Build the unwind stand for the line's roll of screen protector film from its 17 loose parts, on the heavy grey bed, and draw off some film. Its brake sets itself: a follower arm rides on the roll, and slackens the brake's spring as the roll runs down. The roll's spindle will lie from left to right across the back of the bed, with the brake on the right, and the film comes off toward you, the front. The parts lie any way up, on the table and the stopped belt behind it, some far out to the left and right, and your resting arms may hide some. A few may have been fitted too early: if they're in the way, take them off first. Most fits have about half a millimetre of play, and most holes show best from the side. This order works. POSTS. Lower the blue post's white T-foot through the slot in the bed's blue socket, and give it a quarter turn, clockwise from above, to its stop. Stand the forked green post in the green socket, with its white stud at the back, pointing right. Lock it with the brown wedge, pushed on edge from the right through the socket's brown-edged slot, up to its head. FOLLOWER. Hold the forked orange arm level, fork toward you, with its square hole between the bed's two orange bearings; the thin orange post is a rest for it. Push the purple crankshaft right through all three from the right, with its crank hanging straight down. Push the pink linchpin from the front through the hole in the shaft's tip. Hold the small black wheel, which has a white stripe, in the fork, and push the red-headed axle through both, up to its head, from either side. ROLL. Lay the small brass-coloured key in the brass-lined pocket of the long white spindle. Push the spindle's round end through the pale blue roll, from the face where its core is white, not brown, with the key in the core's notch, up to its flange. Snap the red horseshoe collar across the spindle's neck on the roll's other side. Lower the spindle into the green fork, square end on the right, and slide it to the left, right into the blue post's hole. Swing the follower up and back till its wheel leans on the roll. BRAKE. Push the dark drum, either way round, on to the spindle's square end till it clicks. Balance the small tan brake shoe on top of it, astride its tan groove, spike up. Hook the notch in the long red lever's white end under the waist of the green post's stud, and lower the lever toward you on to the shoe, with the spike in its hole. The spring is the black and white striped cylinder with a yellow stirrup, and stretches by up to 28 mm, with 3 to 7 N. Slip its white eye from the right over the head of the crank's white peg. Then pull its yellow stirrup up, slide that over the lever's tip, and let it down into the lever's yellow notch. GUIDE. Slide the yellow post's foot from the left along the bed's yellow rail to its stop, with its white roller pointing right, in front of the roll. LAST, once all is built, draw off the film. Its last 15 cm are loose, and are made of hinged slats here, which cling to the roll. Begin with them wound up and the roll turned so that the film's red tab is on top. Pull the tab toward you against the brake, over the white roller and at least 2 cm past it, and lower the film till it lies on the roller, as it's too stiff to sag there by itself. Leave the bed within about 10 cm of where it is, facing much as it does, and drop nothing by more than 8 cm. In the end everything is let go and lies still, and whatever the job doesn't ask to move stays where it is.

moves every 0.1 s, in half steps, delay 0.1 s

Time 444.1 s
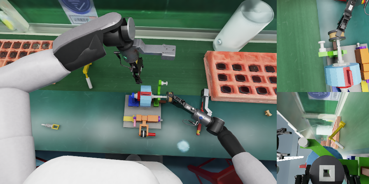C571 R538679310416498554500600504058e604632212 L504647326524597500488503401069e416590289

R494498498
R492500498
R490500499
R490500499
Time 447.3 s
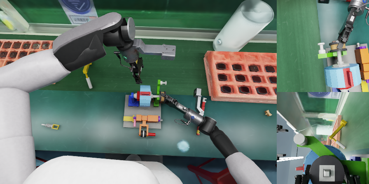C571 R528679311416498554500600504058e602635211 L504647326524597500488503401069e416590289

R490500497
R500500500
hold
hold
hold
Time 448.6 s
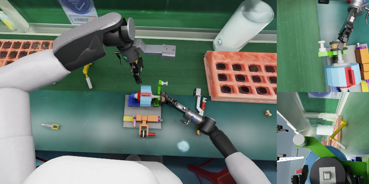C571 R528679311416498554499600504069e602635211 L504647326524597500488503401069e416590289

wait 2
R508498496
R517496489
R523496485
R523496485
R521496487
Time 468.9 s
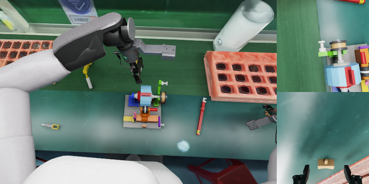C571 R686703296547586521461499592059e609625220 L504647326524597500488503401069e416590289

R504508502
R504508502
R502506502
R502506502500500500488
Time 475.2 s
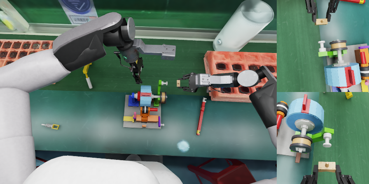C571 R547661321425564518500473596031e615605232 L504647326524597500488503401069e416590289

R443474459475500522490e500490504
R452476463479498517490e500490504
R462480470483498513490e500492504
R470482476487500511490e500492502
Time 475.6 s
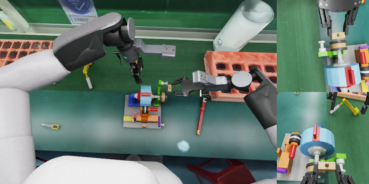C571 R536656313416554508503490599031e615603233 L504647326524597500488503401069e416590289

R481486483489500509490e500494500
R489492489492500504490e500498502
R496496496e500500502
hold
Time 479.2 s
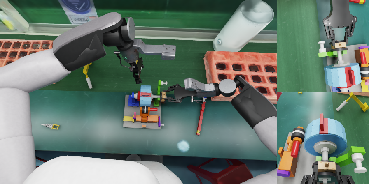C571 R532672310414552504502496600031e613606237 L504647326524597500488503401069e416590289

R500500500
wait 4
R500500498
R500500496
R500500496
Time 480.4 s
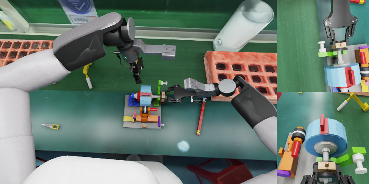C571 R532671310415552504502496600031e613606237 L504647326524597500488503401069e416590289

R500502498500500502518
R500502500500500500514
hold
hold
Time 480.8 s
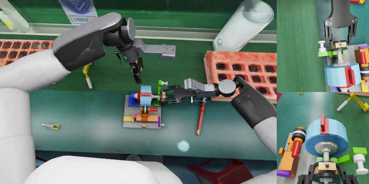C571 R532672310414552504502496600047e614606237 L504647326524597500488503401069e416590289

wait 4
R530474500
R560448498
R560420504502502498523
R540406506502502498523
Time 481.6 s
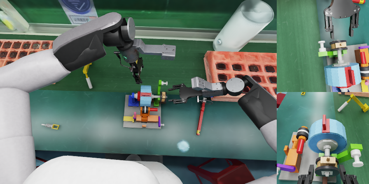C571 R539666309414552503502497600050e615603235 L504647326524597500488503401069e416590289

R516436503502500500515
R506476504
hold
hold
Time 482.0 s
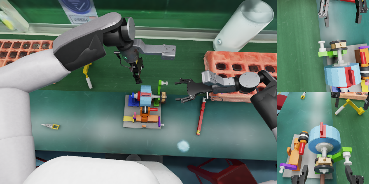C571 R542656309415552504502496600069e616599231 L504647326524597500488503401069e416590289

hold
R526474498
R550448497
R568436504502502500470
R568436504502502500470
R542460503502502500480
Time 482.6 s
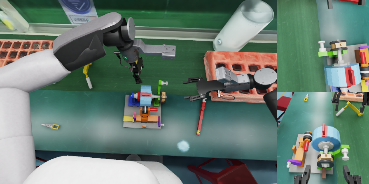C571 R551647308414552502501497600052e617596229 L504647326524597500488503401069e416590289

R516484505
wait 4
R496500502e500500498
R485502509502502502500e500504502
R469504516502504504500e498512506
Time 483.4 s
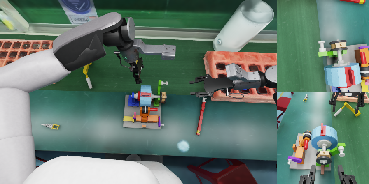C571 R555643309414552504502496600040e617596228 L504647326524597500488503401069e416590289

R453508521502506508500e497520512
R439512526503508510500e495528514
R428516528501510512500e491536517
R420514533501512516500e489544517
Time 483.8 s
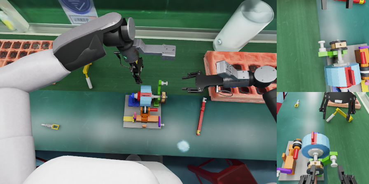C571 R545644315412547511509493599040e616600230 L504647326524597500488503401069e416590289

R418512535501516518500e487552513
R420512537499520520500e484560505
R428510536499526524500e482568495
R442510538497532524500e479572481
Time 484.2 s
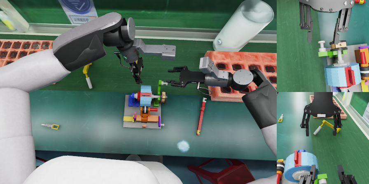C571 R530645325409535525524493597040e614610232 L504647326524597500488503401069e416590289

R462514538495538524500e476574469
R486516541493544524500e473574458
R516524539489548523500e471572444
R548532535487554519500e468566430
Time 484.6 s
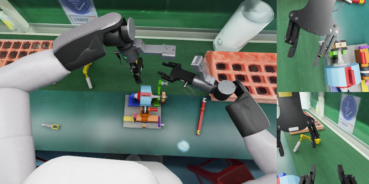C571 R525646335416521550552501586040e609624226 L504647326524597500488503401069e416590289

R580544527487560515500e465556418
R609556513485562511500e464546408
R634568498480564507500e464534402
R655574479480566503500e462522400
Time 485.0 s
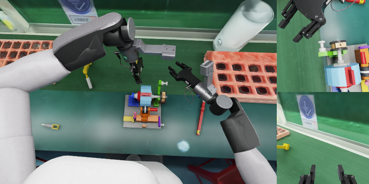C571 R544654341443520580582513555040e602634210 L504647326524597500488503401069e416590289

R668576458478564497500e464510398
R674576435478562493500e464498402
R672568421477558489500e466488408
R661562408477552487500e467482416
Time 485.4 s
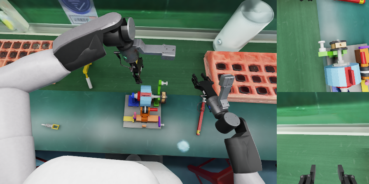C571 R578667333484533593598515511040e595636192 L504647326524597500488503401069e416590289

R646546405481546485500e471478426
R627536406483540485500e474476435
R601526418483532487500e479476449
R572516435487522491500e486482463
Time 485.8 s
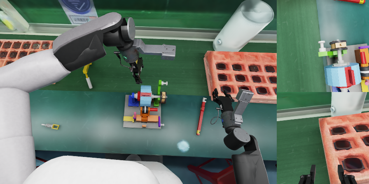C571 R607675316517544588598505479040e590633179 L504647326524597500488503401069e416590289

R542506461494512494500e491488477
R517504481498504498500e495494490
R504502494
hold
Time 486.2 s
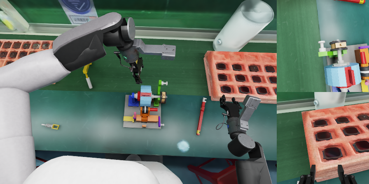C571 R614677309525547585596501472040e588630174 L504647326524597500488503401069e416590289

hold
hold
R493516488498502498500e496498494
R472554464e483496479
R436596432496500498500e468490462
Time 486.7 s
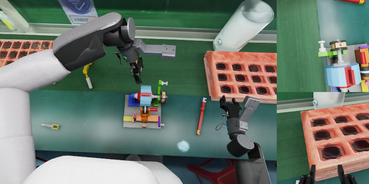C571 R613678308526546585596500471040e587630173 L504647326524597500488503401069e416590289

R406620404e457482451
R385612393e455478449
R388586401498500506500e459478456
R420552429498500506500e472482470
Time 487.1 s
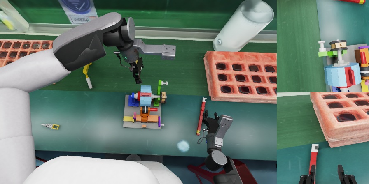C571 R596697292527546585596498471040e580627165 L504647326524597500488503401069e416590289

R464526464e487490487
R491508491
hold
hold
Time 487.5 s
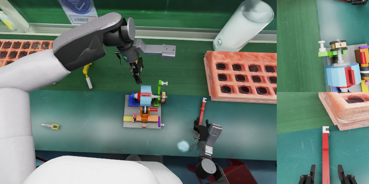C571 R588702285526547584596500471040e577626163 L504647326524597500488503401069e416590289

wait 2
R503508512e507510512
R510522535e518528531
R511522545e522534539
R506510532e513520523
R501502512
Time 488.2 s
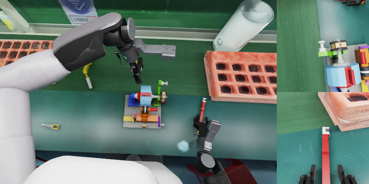C571 R590705290526548584596500471040e579629166 L504647326524597500488503401069e416590289

hold
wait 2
R500502504500498500494
R502502506500500500494
R502502508500500500495
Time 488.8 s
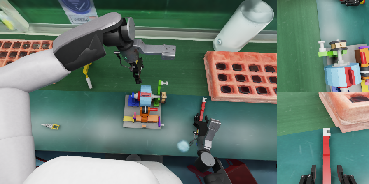C571 R590706291525547584596500471037e580630168 L504647326524597500488503401069e416590289

R502504508
R502504508
R500504508
R500504508500500500489
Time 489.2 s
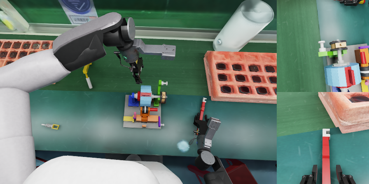C571 R591706292526547584596500471034e580632169 L504647326524597500488503401069e416590289

R500504508500500500489
R502504508500500500492
R500502504
hold
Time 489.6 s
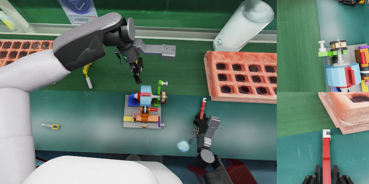C571 R591707294526548584596500471024e580633170 L504647326524597500488503401069e416590289

hold
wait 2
R500500502500500500476
R500498502500500500476
R500498502500500500487
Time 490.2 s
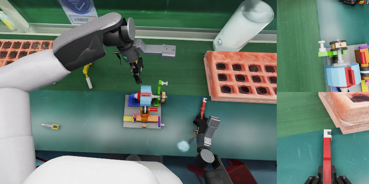C571 R591707294526548584596500471014e580633170 L504647326524597500488503401069e416590289

R500498500500500500487
R502500500500500500487
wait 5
R492462500
R484424501
R480402501
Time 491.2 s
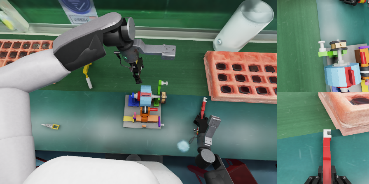C571 R590703294526548584596500471014e581631169 L504647326524597500488503401069e416590289

R480404499
R488442499
R494480500
hold
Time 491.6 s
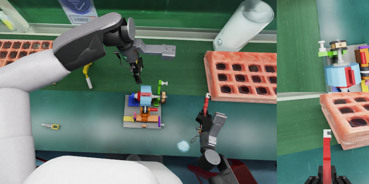C571 R587688295525547584596500471014e582625165 L504647326524597500488503401069e416590289

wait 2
R494502506500496502490e502502504
R476508528500488504490e511514517
R455512555498476508490e522528539
R433510580497466512490e532538558
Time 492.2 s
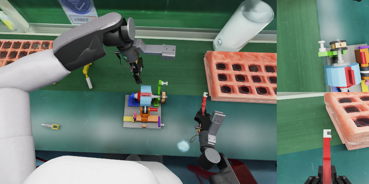C571 R584690298519549585597502477014e584627168 L504647326524597500488503401069e416590289

R424502595497458514490e539542578
R418490603497452516490e544540594
R422476603497450514490e548532603
R432458596497452512490e549522611
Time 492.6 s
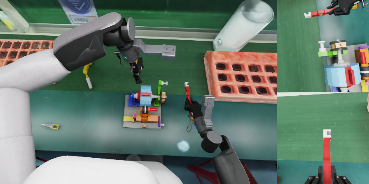C571 R567692314486554583599514508014e591634183 L504647326524597500488503401069e416590289

R445442585495454512490e547508611
R460428575493458512490e545494605
R476416564495464512490e540484598
R489412551497470510490e535476582
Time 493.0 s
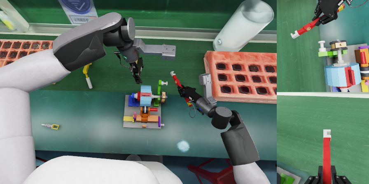C571 R555682328455556570589526537014e600635203 L504647326524597500488503401069e416590289

R498420536496478508490e528474564
R502434526496484506490e521478547
R501456516498490504490e512486529
R502480508e505494512
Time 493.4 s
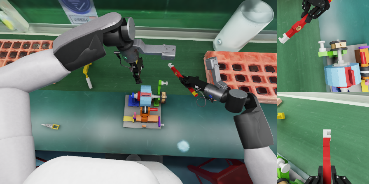C571 R554668334441555560581533549014e605631214 L504647326524597500488503401069e416590289

R500494502
hold
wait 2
R496500502e498502504
R486502507496494504490e499502518
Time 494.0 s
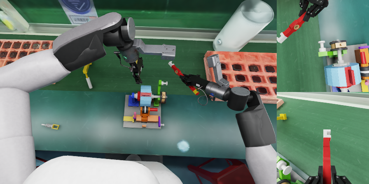C571 R554667334440554559580533550014e606630216 L504647326524597500488503401069e416590289

R475504512493488508490e496502538
R467500518491484513490e495502554
R463494522489480515490e494496566
R463488524487478513490e495490576
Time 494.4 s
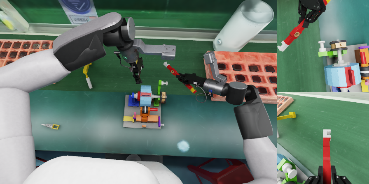C571 R548668335431553549572542555014e605630224 L504647326524597500488503401069e416590289

R470478528487478511490e495482580
R478468529489480511490e495474578
R488464529488484507490e494470570
R493464524490488505490e496468560
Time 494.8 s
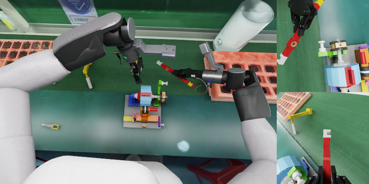C571 R542664339420551532559554560014e604627238 L504647326524597500488503401069e416590289

R497466522494492504490e497472544
R501478514496494502490e498482528
R500490508e497492514
R498498504
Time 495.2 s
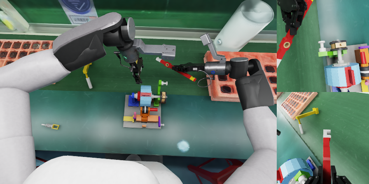C571 R542659342418551525554558560014e604622246 L504647326524597500488503401069e416590289

hold
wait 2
L502504504502502498500e500506500
L511512515508508496500e498520498
L520522531517514489500e498540496
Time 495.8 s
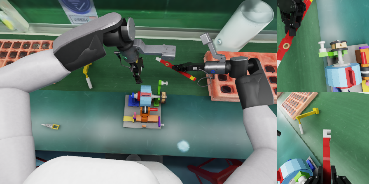C571 R542659342418551525554558561014e603622246 L504648327525597501486505401069e416591289

L533530542527520484500e496560492
L541534546533524480500e493576488
L549534547535526476500e493586480
L551530545538524472500e492592472
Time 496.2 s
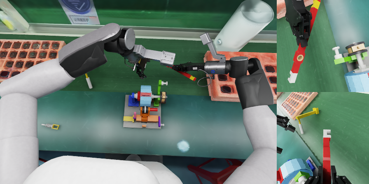C571 R542659342418551525554558561014e603622246 L512653337537591518473529408069e415603287

L549522541540522469500e490594465
L542516530538522472500e491592458
L533512522536520472500e491586452
L527508512532516474500e491578450
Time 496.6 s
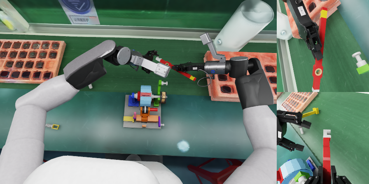C571 R542659342418551525554558561014e603622246 L522655346559573535468561428069e414620281

L514508503529512478500e491568450
L510506495523510483500e493556454
L504506494517508487500e494540464
L500504496509504491500e497524478
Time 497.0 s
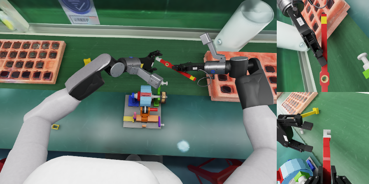C571 R542659342418551525554558561014e603622246 L525655347572555543472579445069e412632272

L496504498e497510490
hold
hold
hold
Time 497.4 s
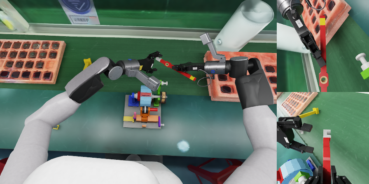C571 R542659342418551525554558561014e603622246 L525656347573552543473581448069e413635270

hold
L511508509e516506501
L531522522502500502500e548520501
L541528520e558524500
L528518506e534514500
L508508502
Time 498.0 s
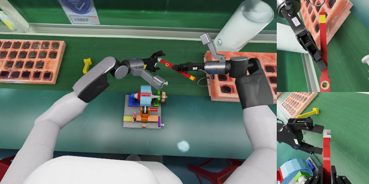C571 R542659342418551525554558561014e603622246 L530659350573552544472581449069e419638270

hold
hold
hold
L502502502500498500463
L506504504500500500463
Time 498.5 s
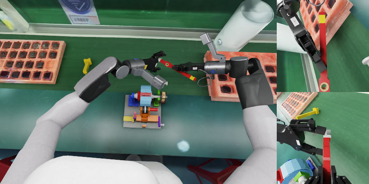C571 R542659342418551525554558561014e603622246 L530660350573552544473581449064e420638270

L508506504500500500475
L508506504500500500493
L508504504
L506504504
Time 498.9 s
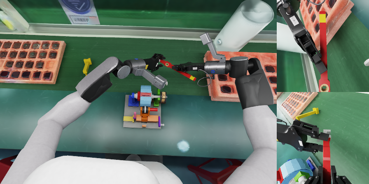C571 R542659342418551525554558561014e603622246 L532661351573552544473581448033e421638270

L506502504500500500489
L508504504500500500489
L508504504500500500492
L504502500
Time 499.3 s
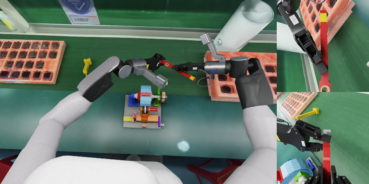C571 R542659342418551525554558561014e603622246 L533662352573552544473581448023e422638271

hold
hold
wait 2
L502500500500500502478
L502500502500500502478
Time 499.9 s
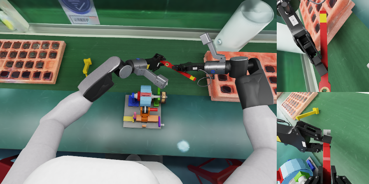C571 R542659342418551525554558561014e603622246 L533662352573552544473581448017e423638271

L502500500500500500488
L502500500500500500488
L500500500500500500488
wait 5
R500500500500500500524
R500500500500500500524
